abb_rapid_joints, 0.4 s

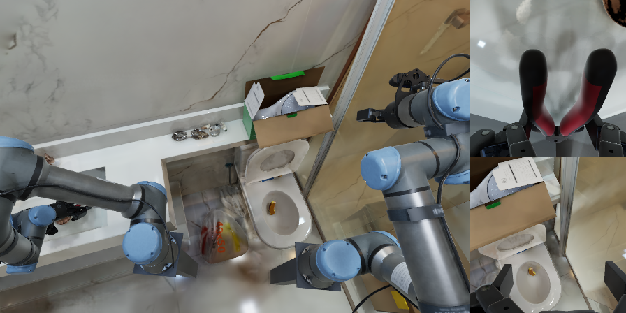R joints -73 -54 -111 -76 81 15, 375 -376 447, 50 -2 -86, -2 -100 1, 87. L joints 9 -128 -121 -49 61 316, 199 726 -99, 55 -32 -77, 51 86 0, 55. Camera -113 24 1046, 48 2 -88, 8 -100 2
T_ROB_R: MoveAbsJ [-73.1,-53.6,-111.1,-76.4,80.8,14.6], vmax, fine, tool0;
T_ROB_R: g_MoveTo 87.1;
T_ROB_L: MoveAbsJ [9.3,-127.8,-121.0,-48.8,61.0,316.3], vmax, fine, tool0;
T_ROB_L: g_MoveTo 54.6;

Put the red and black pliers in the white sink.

T_ROB_R: g_MoveTo 87.0;
T_ROB_L: MoveAbsJ [9.1,-128.4,-121.1,-48.0,60.9,316.1], vmax, fine, tool0;
T_ROB_L: g_MoveTo 14.4;
